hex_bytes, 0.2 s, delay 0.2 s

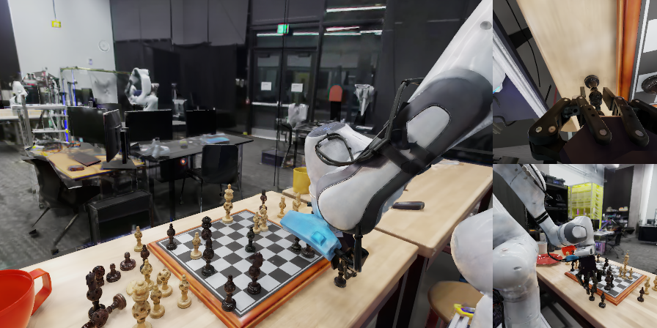R 235 377 534, 27 95 14, -47 0 88, 32. Camera 420, 1 25 97, 100 -4 0

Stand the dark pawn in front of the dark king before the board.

8038056BF7CD82F7607E7
